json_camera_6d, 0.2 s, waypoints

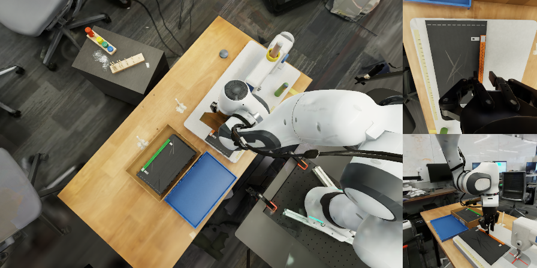R 94 -71 964, -3 17 98, -80 -60 8, 36. Camera 1007, 0 -19 -98
{"arm": {"position": [0.094, -0.071, 0.964], "rotation": [-0.601, 0.784, -0.153, -0.799, -0.596, 0.084], "gripper": 0.036}}

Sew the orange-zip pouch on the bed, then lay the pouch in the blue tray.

{"arm": {"position": [0.093, -0.069, 0.976], "rotation": [-0.601, 0.785, -0.153, -0.799, -0.595, 0.084], "gripper": 0.036}}
